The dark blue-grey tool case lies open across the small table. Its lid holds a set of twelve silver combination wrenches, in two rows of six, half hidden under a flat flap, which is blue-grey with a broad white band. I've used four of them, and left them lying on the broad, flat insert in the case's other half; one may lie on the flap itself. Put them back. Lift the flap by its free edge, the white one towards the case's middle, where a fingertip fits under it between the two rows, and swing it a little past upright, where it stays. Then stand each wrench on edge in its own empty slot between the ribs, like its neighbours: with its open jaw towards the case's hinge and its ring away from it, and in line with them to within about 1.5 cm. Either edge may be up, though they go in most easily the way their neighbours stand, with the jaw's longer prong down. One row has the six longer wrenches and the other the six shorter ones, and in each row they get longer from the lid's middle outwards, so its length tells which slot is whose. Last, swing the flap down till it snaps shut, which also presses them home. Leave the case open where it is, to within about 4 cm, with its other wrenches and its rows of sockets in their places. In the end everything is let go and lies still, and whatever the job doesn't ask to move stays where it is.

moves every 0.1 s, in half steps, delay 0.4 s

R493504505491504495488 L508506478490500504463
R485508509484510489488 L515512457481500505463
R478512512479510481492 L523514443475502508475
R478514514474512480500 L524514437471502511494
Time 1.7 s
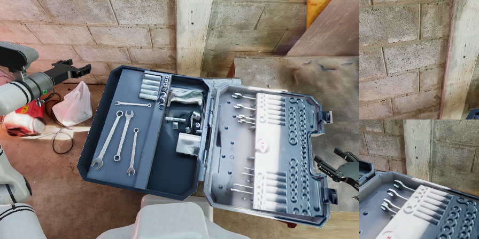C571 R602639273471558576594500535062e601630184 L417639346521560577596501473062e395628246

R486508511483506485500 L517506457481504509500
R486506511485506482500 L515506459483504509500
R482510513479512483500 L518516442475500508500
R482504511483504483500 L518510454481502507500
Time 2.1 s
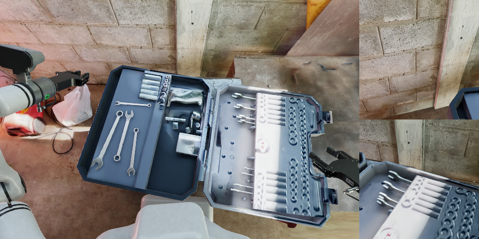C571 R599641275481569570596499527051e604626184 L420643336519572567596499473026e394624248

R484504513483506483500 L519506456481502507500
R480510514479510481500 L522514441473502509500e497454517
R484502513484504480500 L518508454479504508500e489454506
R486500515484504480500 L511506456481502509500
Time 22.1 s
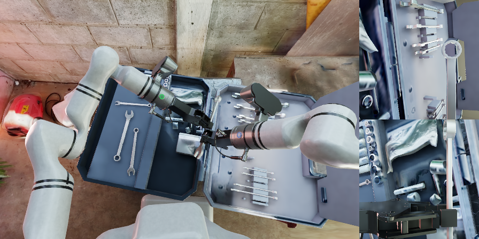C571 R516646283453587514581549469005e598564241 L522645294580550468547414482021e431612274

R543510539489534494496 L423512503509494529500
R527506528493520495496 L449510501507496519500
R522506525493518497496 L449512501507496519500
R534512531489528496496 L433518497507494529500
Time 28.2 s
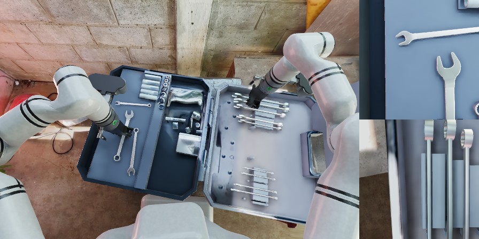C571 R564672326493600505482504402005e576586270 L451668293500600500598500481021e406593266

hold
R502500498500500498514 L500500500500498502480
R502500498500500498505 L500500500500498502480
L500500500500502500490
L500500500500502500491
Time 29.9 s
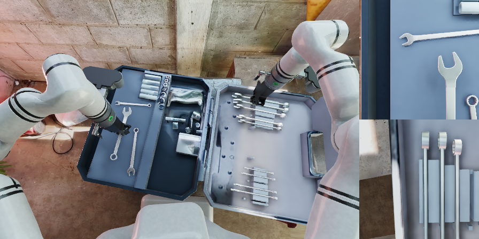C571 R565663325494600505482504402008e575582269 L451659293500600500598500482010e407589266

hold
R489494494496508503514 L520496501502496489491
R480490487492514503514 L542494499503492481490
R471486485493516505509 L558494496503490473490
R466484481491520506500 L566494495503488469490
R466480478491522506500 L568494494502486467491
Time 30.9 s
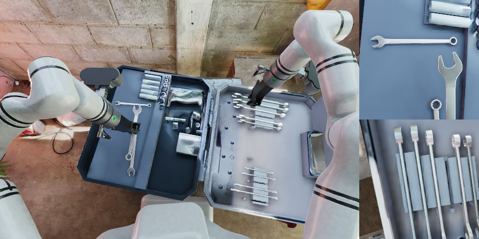C571 R559658321490600500467497406022e571580270 L464656292520598504598480491010e403591264

R478488488494512503500 L542500495501492480490
R471482483492522503500 L562494495503488471491
R478486488494512503500 L544496494503492479490
R480486487495512505500 L544496494503492479490
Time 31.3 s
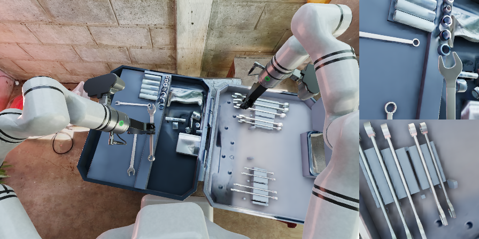C571 R552654316486599494452488413022e569579270 L478654292541591510591459499010e399597261

R473484482491522506500 L562492497503488471490
R480486487494512503500 L545496492503494479491e501544492
R480486489494512503500 L546494494503492479490e502548489
R471480485490522504500 L564492497503488471491
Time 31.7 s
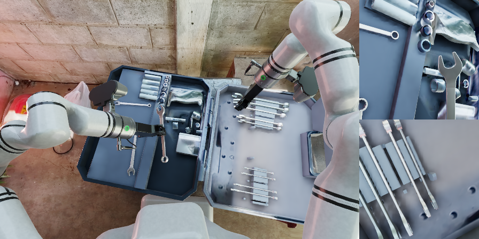C571 R547651314483598492443483419022e568578270 L487653291553583515584446505010e397602259

R478486490494514503500 L547494492503494479491
R476488490495512505500 L545496490502494477490
R471482487493520505500 L562490495503488469490
R482486489494514503500 L547494490501492480491
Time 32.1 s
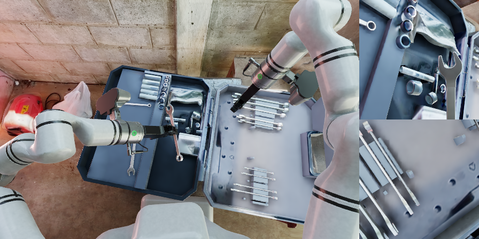C571 R543648311479597489433477429022e568577270 L498651291565573522573432509010e396611256

R480484487494512503500 L549492491502494477490
R471482483490522504500 L564490495505488469491
R464480480491522506500 L575490489502488467490
R468482481493520505500 L572486492501490471490
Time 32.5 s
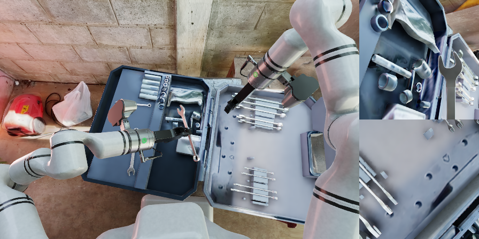C571 R537645308475596487426472439022e568575269 L508650290575561528560421513010e398622253

R484490489497512505500 L548490494501494480491
R486500492496510503500 L538494499500498486490
R484506491494512503500 L538500506500498490490
R482506489496508503500 L536500506501498492490
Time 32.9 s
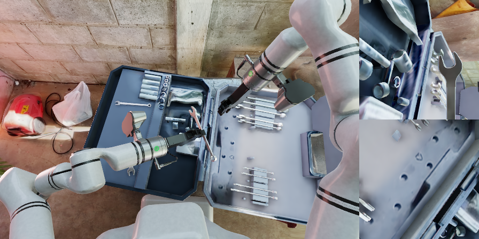C571 R531642304470594485419466452022e569574268 L519649290581546536544411514010e405636248

R493506493 L525498502499498494490
R493508497 L513492502e520512499
R494514499 L508490501
R496514499 L506486501
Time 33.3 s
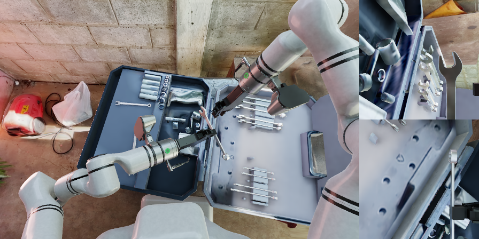C571 R527641302466593484416463460022e572573267 L527649291584538538535408514010e412644245

R496512499 L506488499
R498510500 L504490499
R498510500 L504490499
R498512498 L504488501
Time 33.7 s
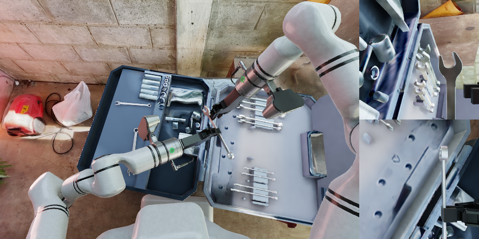C571 R525644301466593484416463461022e572571266 L530648291584537539534407515010e415646245

R498512498 L506488499
R500506500 L504492499
L502496500
L502496500
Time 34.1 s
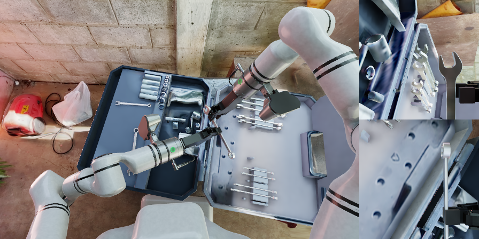C571 R524646301466593484416463460022e572571266 L530647292584537539534407515010e416646246

L502496500
hold
hold
R500504502500502500479
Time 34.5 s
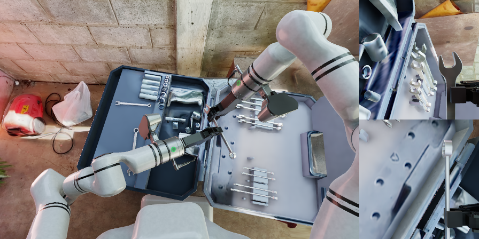C571 R524647301466593484416463461022e573571266 L531646291584537539534407515010e417645247

R501508504500502500479
R500504502500500500489
hold
hold
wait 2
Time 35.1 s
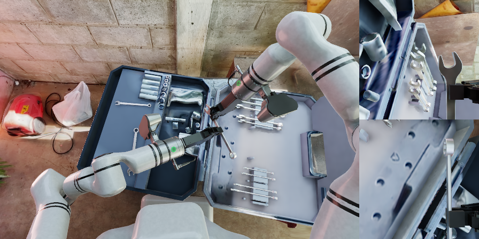C571 R524647301466593485416463461004e573571266 L531646291585537539534407515010e417645247

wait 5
L500498500502500500514
L500498500502500500509
L500498500500500500506
L498504500
L498504500
L498504500
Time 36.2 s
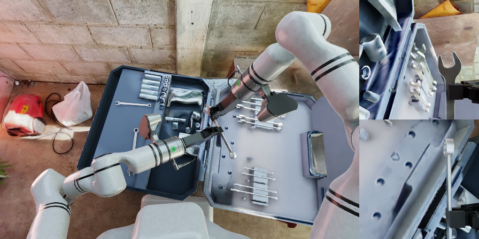C571 R524648301466593485416463461004e572571266 L531646292585537539533407515016e417645247

R511500506500498500497 L483498493
R524502510502494500497 L465492488
R539506512504486497497 L447498497498502511500
R545508513507480495497 L438506507497504519500
R547514514509474492497 L431508500497508529500
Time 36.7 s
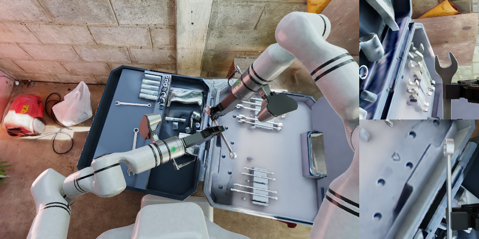C571 R525648301466593485416463461004e572571266 L530645291585536539533407515019e416645247

R547514514511468492497 L427512486496510535500
R527510505505482493497 L452508494500506522500e475448522
R527508505505482495497e505516505 L452512492498506525500
R538510510509470494497e507518505 L438518482494510534500
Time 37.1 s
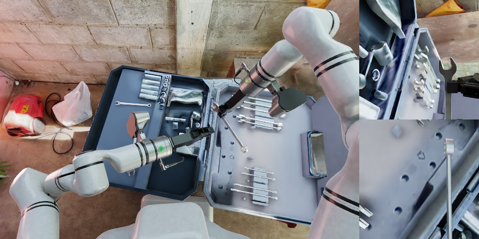C571 R532649305470594485421467448004e572573267 L521644289583543535540410516019e408638250

R534512506505482493497 L454510494498506525500
R530510507507482493497 L451510500498506525500
R539510512511470494497 L438516494493510532500
R551512515513466492497 L427514500494510538500
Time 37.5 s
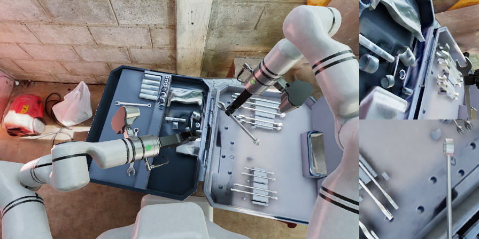C571 R539651307477596487432474432004e571575268 L510646286576559528557420515019e402624255

R553512515513468492497 L427514498494510538500
R549512516513468492497 L426512496494510538500
R553512515512468490497 L426514496495510539500
R549518514511468492497 L428512496495512539500
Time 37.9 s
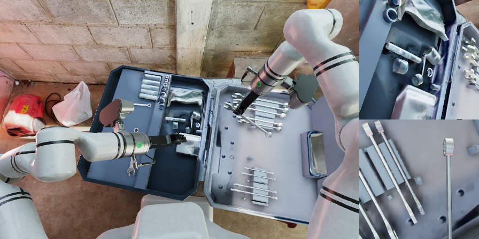C571 R547654309484598490445482418004e573576268 L499648283564574520574433513019e400612259

R547522514511470492497 L428510494494512538500
R534542510509480494497 L428510494494512538500
R523558506506486497497e528530497 L430510494494512536500
R514542500502492498497e518526501 L459504497496506521500
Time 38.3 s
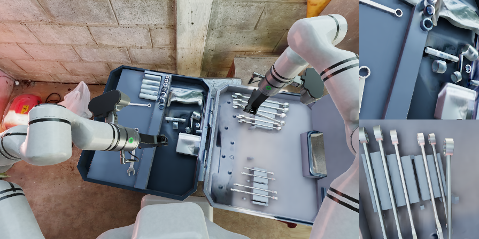C571 R557657313492600496468493406004e577576266 L485651282543590512590456508019e402599263

R506516497 L463508498497504519500
L457514495496508523500
L457512495496508523500
L471514499498504514500
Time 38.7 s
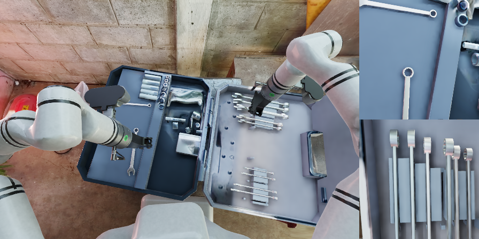C571 R563666315496600501482500402004e582579265 L472654280521598505598479501019e406592266

L482518499500502510500
L486520498497502509500
L487516498497502507500
L490512500
